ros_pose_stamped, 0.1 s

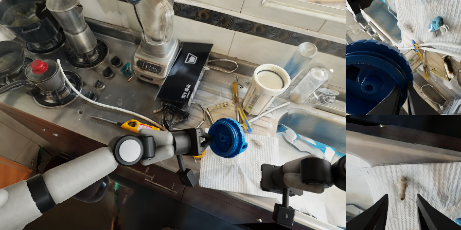R 424 -56 57, 1 -1 -100, -17 99 -1, 35. L 452 158 167, 58 -63 -52, 4 66 -75, 8. Camera 217 170 706, 44 18 -88, 37 -93 -1
right_pose: {position: {x: 0.4241, y: -0.0556, z: 0.0575}, orientation: {x: -0.084, y: 0.996, z: -0.003, w: 0.004}}
right_gripper: {position: 0.0348}
left_pose: {position: {x: 0.4518, y: 0.1585, z: 0.1669}, orientation: {x: -0.106, y: 0.864, z: -0.401, w: 0.285}}
left_gripper: {position: 0.0084}

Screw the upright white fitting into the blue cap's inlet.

right_pose: {position: {x: 0.4250, y: -0.0555, z: 0.0510}, orientation: {x: -0.082, y: 0.997, z: -0.001, w: 0.003}}
right_gripper: {position: 0.0345}
left_pose: {position: {x: 0.4518, y: 0.1583, z: 0.1670}, orientation: {x: -0.107, y: 0.864, z: -0.401, w: 0.285}}
left_gripper: {position: 0.0000}
